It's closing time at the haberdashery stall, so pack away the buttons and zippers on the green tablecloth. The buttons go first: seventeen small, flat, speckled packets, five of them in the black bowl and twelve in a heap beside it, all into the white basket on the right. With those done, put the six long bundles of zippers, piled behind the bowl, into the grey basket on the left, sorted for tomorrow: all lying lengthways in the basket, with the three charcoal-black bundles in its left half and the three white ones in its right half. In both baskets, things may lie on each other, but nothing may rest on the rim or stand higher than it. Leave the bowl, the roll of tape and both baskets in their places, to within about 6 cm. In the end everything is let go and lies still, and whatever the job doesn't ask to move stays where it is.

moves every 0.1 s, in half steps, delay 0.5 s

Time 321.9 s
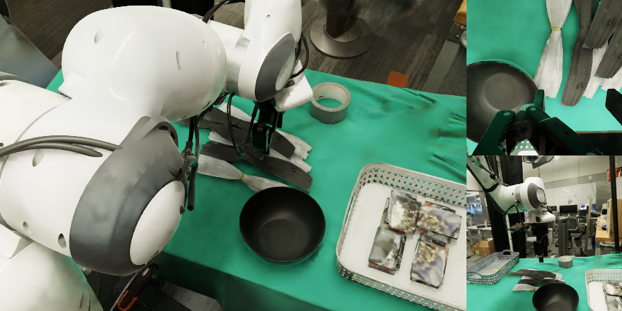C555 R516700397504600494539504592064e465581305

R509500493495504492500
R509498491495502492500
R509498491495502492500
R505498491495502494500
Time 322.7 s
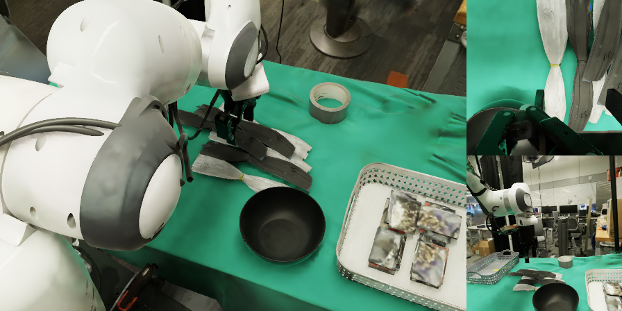C555 R504702403504600492547505588064e464581308

hold
hold
hold
hold
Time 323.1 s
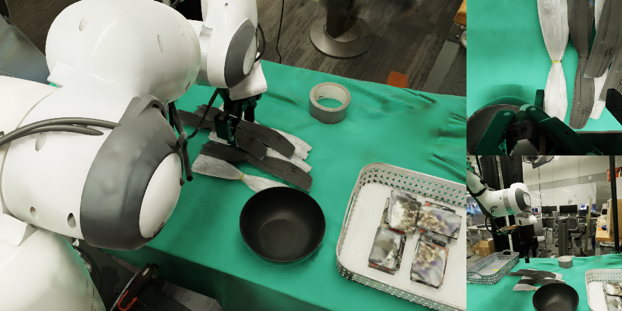C555 R504702402506599491548505588064e464581308

R500524496502500502482
R499548494504500502482
R499574490506500501484
R499590486510500501493
R498600482510500499500
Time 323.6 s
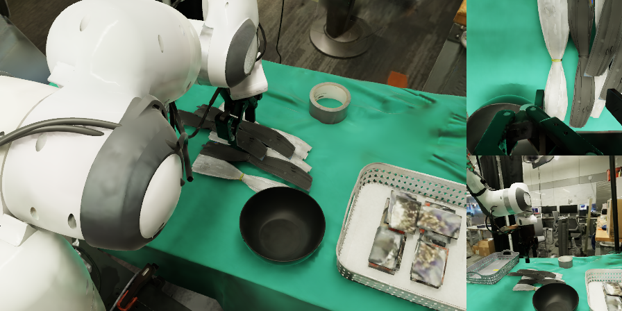C555 R505702402506599491548505587064e464581308

R498602478512500499500
R498604480510502499500
R500606480510502499500
R504592485508502499500
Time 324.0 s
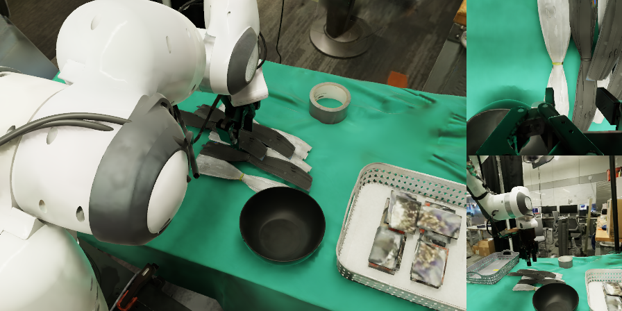C555 R505708402505599491548505588045e466582310

R507578489506502497500
R507558493
R506542495
R504530498
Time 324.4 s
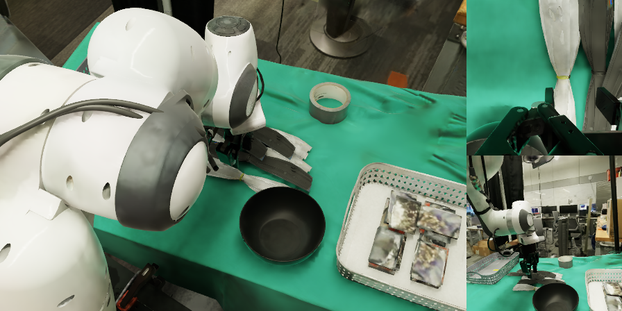C555 R504723400505600494548502588046e470585315

R502520500
R502514500
R502512500
R502508500
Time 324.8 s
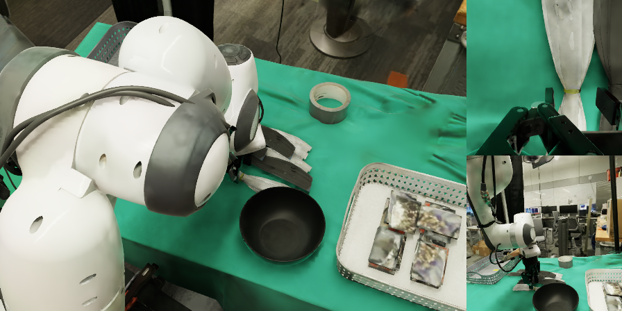C555 R504734398505600495548502588046e474588320

R502506500
R502504500
hold
R502502498504500498460
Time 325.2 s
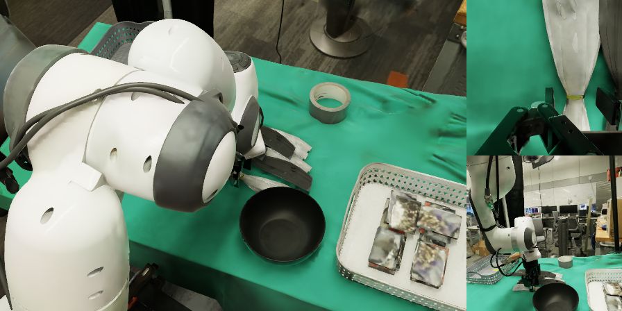C555 R504737398505600496548502587046e475590322

R500500496502500500460
R497498494502500500460
R500498496500500500469
R500496496500500500477
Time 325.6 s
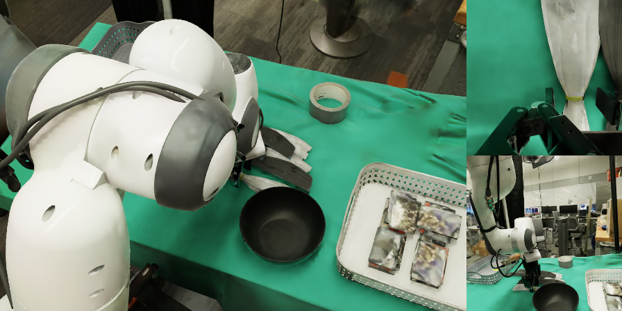C555 R505738398505600496549501587046e475590323

R500496498500500500485
R500496498500500500491
R500494498500500500491
R500494498500500500491
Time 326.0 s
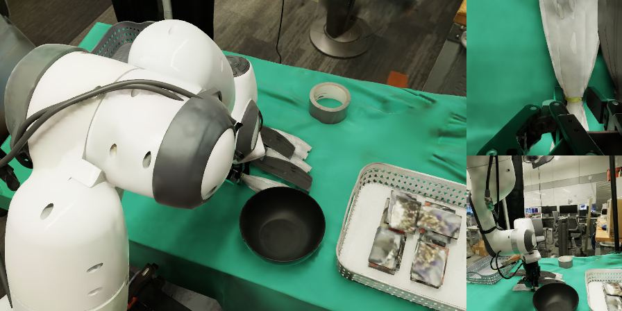C555 R505739398506600497549499587023e475590323

R500494498
R500496498
R500496498
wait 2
R506486521
R513476543
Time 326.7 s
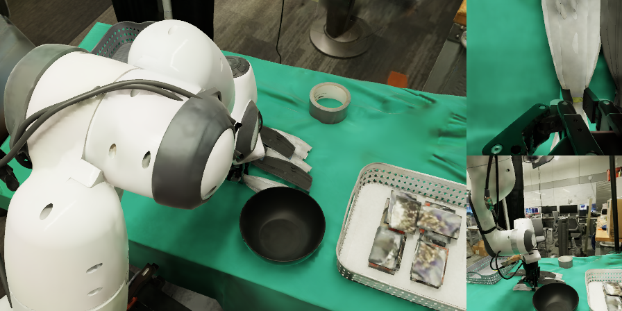C555 R505739398506600497549499587014e475590323

R513444563
R510420575
R473390585498480504490
R437372591497458506490
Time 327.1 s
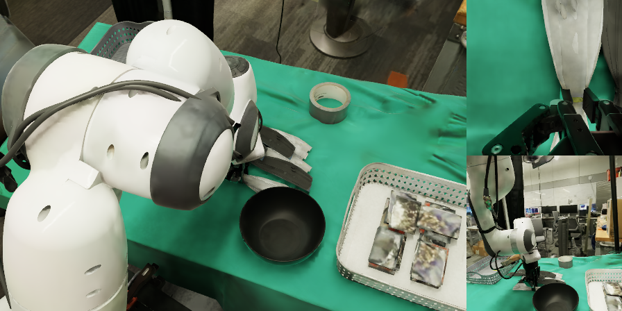C555 R505738398506600498549499587014e474590322

R400382599495432509490
R377398606495414509490
R371428610493404509490
R371454612493398509490
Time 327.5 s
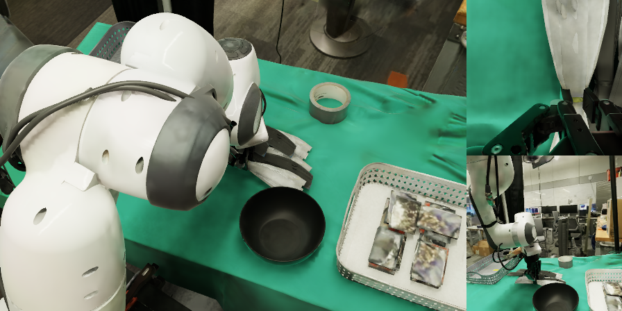C555 R507733403508600498549498587014e474589322

R377480614491396509490
R384498619489394509490
R387518627489394509490
R390532635489394507490
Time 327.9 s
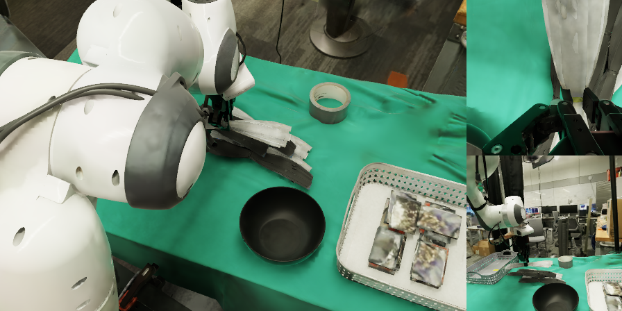C555 R494712419508600500518499598014e468586319

R386554641488396505490
R385572645490398503490
R396600638490410503490
R409620626490422503490
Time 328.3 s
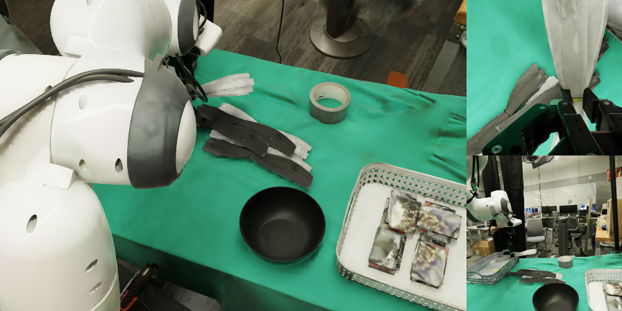C555 R474705432506600501466502594014e465589324

R440632599492450505490
R464638578494472505490
R490624555496486504490
R506610542498492502490
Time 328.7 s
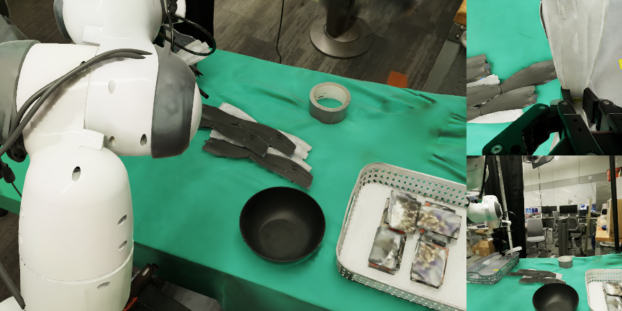C555 R456710448506600500423505564014e465599337

R512586533
R511568525
R508546521
R508530517
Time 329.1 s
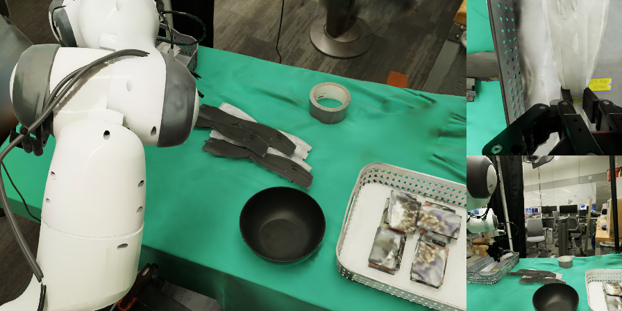C555 R444726459506600498409506542014e463614351

R508522515
R507518513
R507518513502498500523
R507516513502498500523
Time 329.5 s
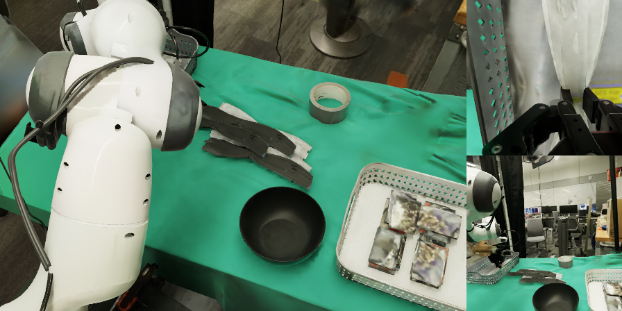C555 R445737460505600497409506540014e464622355

R507518513502498500523
R509518511502498500515
R509518511502498500507
R509518511
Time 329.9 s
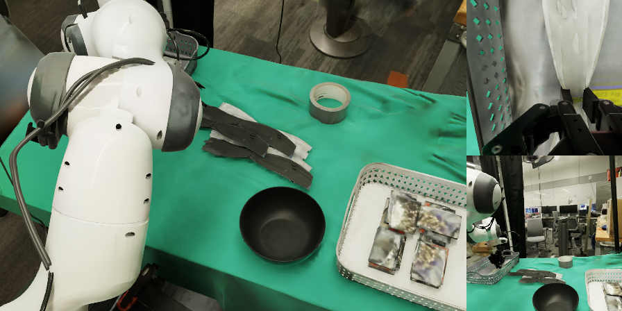C555 R445738460505600497409506540014e464622356

R507518509
R503516508
R501510508
R499504506
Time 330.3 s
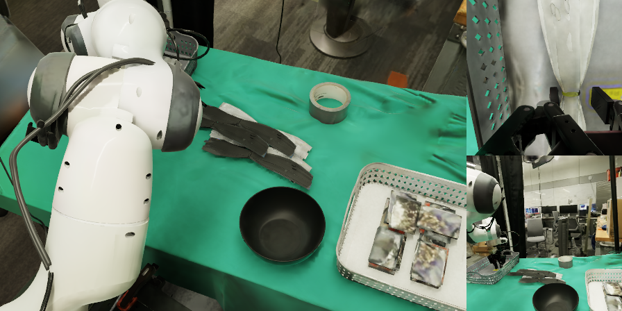C555 R445738461505600498409505540036e464622356

R498500504
R498496502
hold
hold
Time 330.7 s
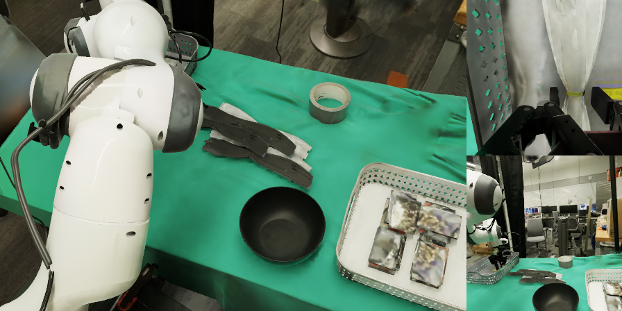C555 R446740461505600498408506540036e464623356

hold
hold
hold
hold
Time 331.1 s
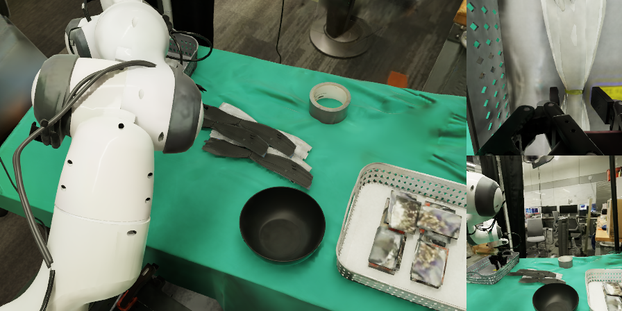C555 R446741462505600499408505540036e464624357

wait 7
R498466498498500500530
R496432498498500500530
R505388493500520502528
R512356485503540506520
R528360465505568508511
R541376447505586510500
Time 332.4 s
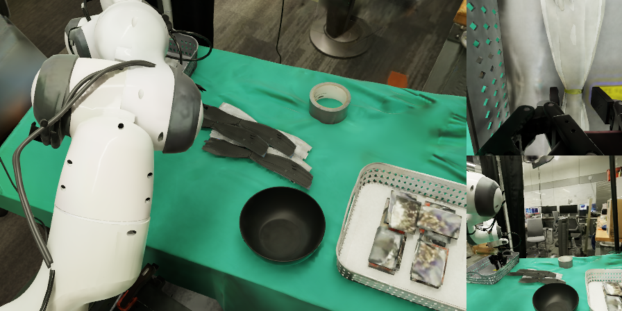C555 R446741462505600498408505540037e464624357

R553410428505598510500
R562434419505602508500
R565452417509606507500
R564460419513606505500
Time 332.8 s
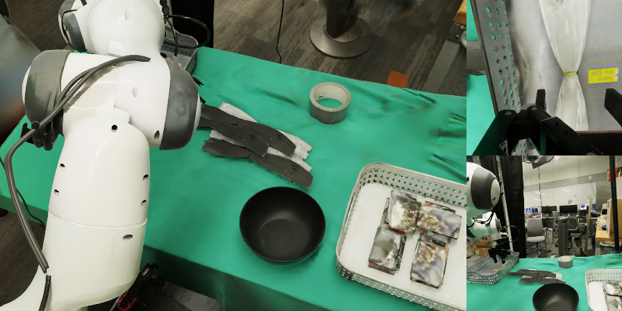C555 R446730463506600499411506545062e463620355

R565466417515606504500
R565470417514606502500
R571474412514606502500
R575478411514608500500
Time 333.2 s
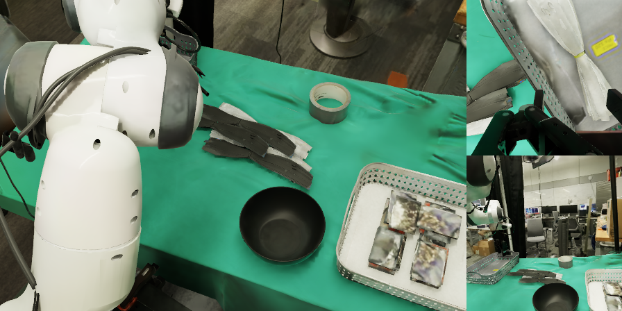C555 R455712458502600500443501582065e465606345

R581486407514602500500
R582490405514594499500
R571504414512566501500
R562514423508540501500
